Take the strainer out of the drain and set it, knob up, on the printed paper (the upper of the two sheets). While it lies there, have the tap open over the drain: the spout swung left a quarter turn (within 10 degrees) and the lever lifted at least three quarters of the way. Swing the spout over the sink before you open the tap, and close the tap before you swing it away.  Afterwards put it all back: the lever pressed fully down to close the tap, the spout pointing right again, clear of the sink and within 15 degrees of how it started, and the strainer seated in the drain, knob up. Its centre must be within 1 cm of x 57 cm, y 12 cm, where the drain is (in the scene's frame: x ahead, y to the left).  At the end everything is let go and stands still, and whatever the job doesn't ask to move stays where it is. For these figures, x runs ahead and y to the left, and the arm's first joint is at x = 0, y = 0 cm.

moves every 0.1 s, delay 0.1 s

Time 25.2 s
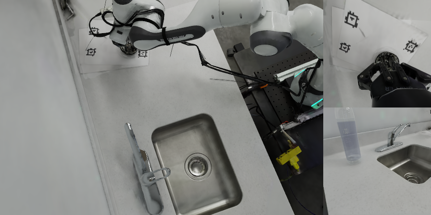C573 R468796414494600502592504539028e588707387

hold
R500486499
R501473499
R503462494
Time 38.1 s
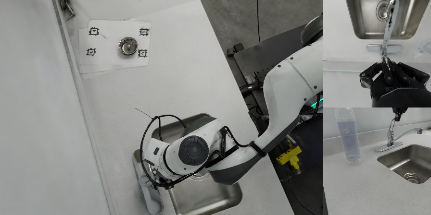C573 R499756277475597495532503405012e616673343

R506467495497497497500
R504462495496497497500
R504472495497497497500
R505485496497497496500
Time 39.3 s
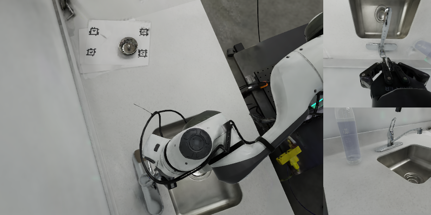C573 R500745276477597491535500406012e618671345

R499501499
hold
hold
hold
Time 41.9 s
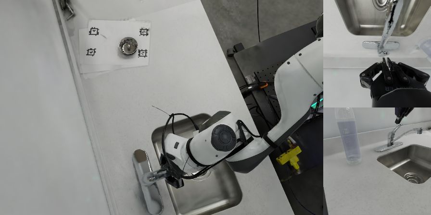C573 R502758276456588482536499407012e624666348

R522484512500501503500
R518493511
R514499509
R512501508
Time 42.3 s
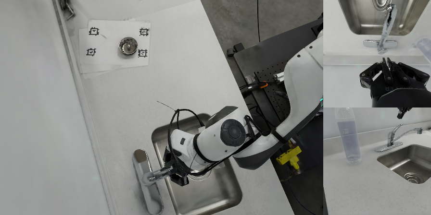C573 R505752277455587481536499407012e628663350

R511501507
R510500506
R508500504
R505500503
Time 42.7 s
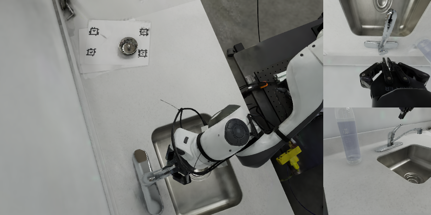C573 R507753278454587482535499406012e630662351

R502500502
hold
R498501499
R498501498
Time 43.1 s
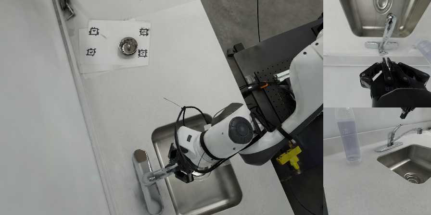C573 R508752279453587482535500406012e631661351

R498501498
R498501498
R498501498
R497501498
R497501498
R497501498
R510505503501500498521
R522509507502500495521
R534515512503500493536
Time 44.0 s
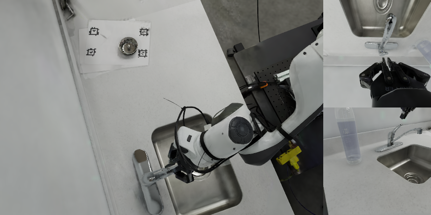C573 R509753279454587482535500406019e631661351

R544518516504500491528
R548522518503501490519
R549526518503501489510
R545529520503499490496
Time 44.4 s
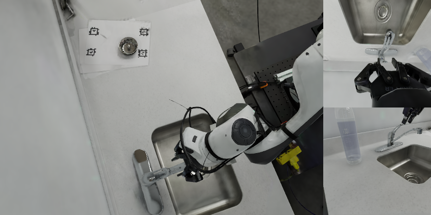C573 R517760282459590485535501406050e633660352

R541530522504497490493
R526521529506489493482
R511510536508482495488
R497501541509477497489
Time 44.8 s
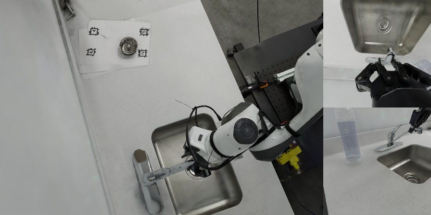C573 R525769287466593488540503408038e635659353

R490498545509475497500
R486498544509473497500
R483498541509472497500
R479498536509472498500
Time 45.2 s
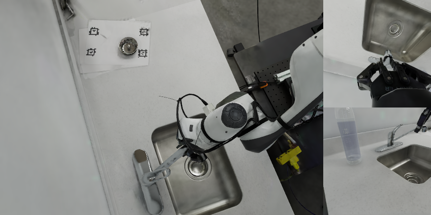C573 R520769299468594489561511421032e634659356

R474498531509472498500
R469499526509472498500
R465500523508472497500
R461501519508472497500
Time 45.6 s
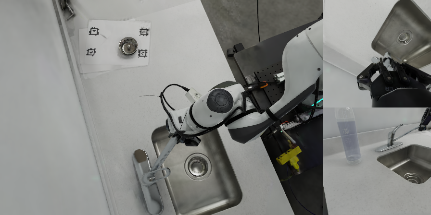C573 R513769309471595491579519442032e631660357

R459501516507472497500
R456501512507471497500
R455501509506471497500
R453501505506471497500
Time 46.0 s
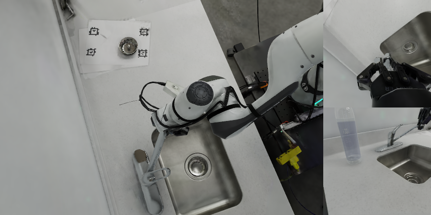C573 R502769315474596493592523468032e623663357

R452501503505471498500
R451501499505471498500
R450501496505471498500
R449501493505471497500
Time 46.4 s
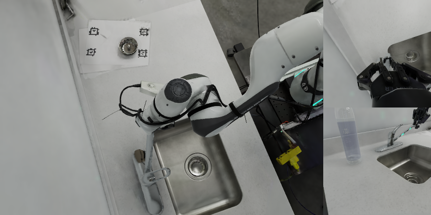C573 R491770317476597494597524496032e614670357

R448501490505471498500
R452500489504474498500
R456500487503477499500
R461499492502481499500
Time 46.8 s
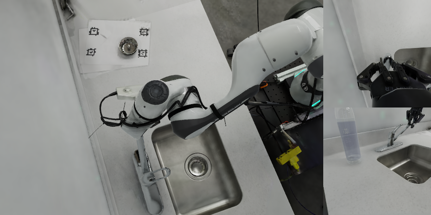C573 R479770316479598495595521523032e604679356

R465499498501484499500
R469498514500489499507
R472497530500493499507
R476496544499497499515
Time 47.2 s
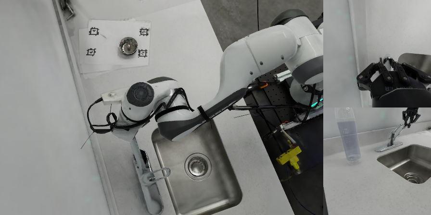C573 R471771316480598494591520536036e598686355

R481495548498499499509
R488495546498500498512
R494496543498500497505
R498498540498499496500
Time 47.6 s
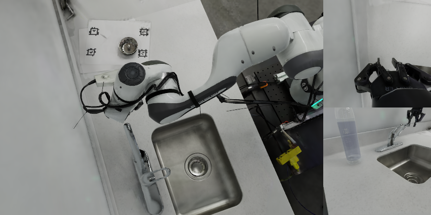C573 R465770332480598496591520535051e595689360

R501499539498498496500
R503501540498497496500
R504501541498497496500
R506502541498497496495
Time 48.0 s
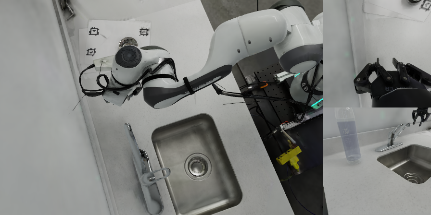C573 R464771347482598498592518534053e595689365

R507503541498497496495
R508504541498497495494
R509504541498497495500
R508504541498497495500
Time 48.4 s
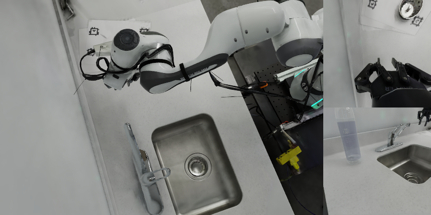C573 R465772361484599500592515535047e595689370

R507504541497497496500
R507504541497497496495
R506504541497497496495
R505504541497497496495
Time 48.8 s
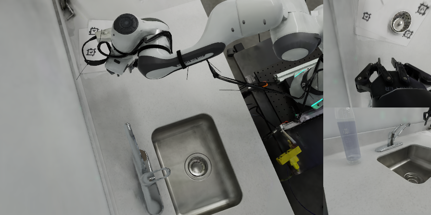C573 R467774376487599502593512536044e595689375

R504503540497498496500
R502503540497498497500
R501502540497497497500
R500503540497497497495
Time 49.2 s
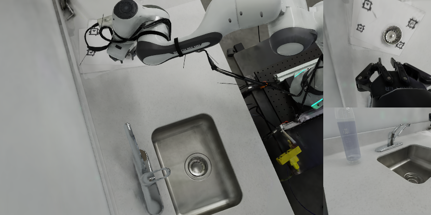C573 R469776391490599503593508536041e594690379

R500504541497497497495
R498503526497497498500
R497507522497498498500
R496509518497498498500
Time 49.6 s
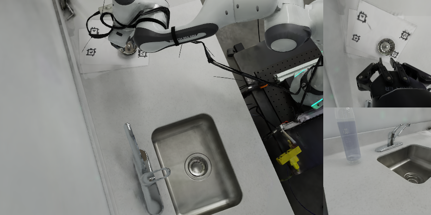C573 R470778404492600504593506536036e593693383

R496510517497497498500
R495507513496497499500
R495508510496497500500
R495508507496498500500
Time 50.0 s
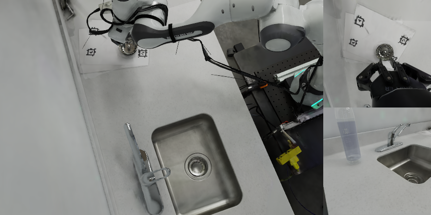C573 R469781410493600505593504537036e591697385

R495508505496498500500
R494507503496498500500
R494506503496498500500
R494505503497498500500
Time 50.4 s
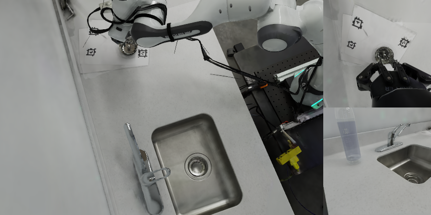C573 R469784412494600505593504537036e591699387

R495505503497498501500
R495505504497498501500
R495503502497497501500
R494500501497497501500
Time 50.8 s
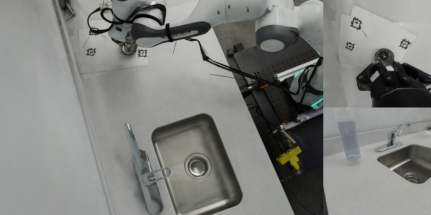C573 R469787413494600505593504537036e590701387

R494499500497498501500
R494498499497498501500
R495498499497498501500
R496498498496498501500
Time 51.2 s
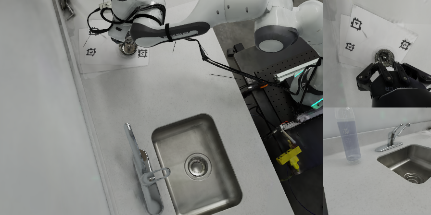C573 R468787414494600505593504537036e589702387

R497498498496498501500
R499499498497499500500
R500499497
R501499497
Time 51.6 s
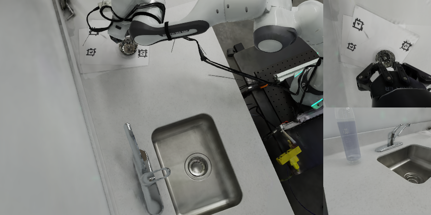C573 R467787414493600503592505538036e589703388

R500500496
R501500498
hold
hold
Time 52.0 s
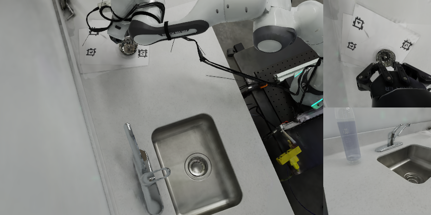C573 R467787414493600502592505539036e589704388

hold
R501506500
R501511500
R501515500
R500516500
R499514501
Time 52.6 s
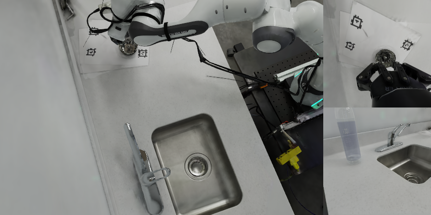C573 R468789413495600501592504538036e589705388

R497512501
R497511501
R497510501
R497509501
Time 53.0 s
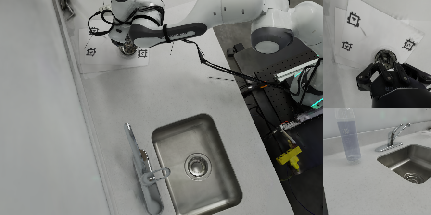C573 R468793413495600501592504538036e588706388

R498508501
R498506501
R499504501
R499502501
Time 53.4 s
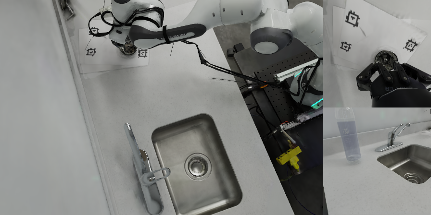C573 R468795413495600501592504538036e588707388

R499502500
hold
hold
hold
hold
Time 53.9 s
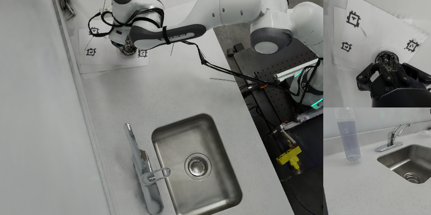C573 R467795413494600501592505538036e588707388

R503498501
R503497501
R503496501
R502496500
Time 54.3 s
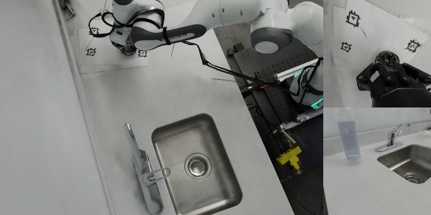C573 R467796413493600501592506538036e588707388

R502498500
hold
hold
hold
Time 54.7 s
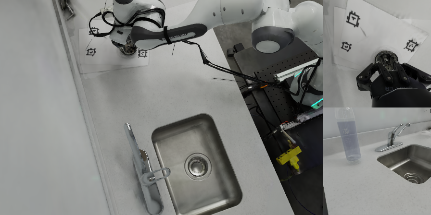C573 R468795413493600501592506539036e588705388

hold
hold
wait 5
R498500500500500500464
R498500500500500500464
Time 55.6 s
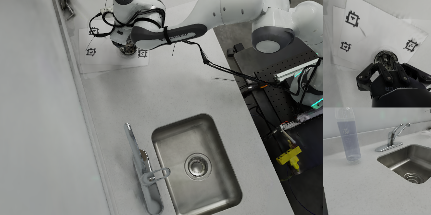C573 R468795414494600502592505538035e588705388

R498500500500500500467
R498500500500500500476
R499500500500500500485
R499500500500500500488
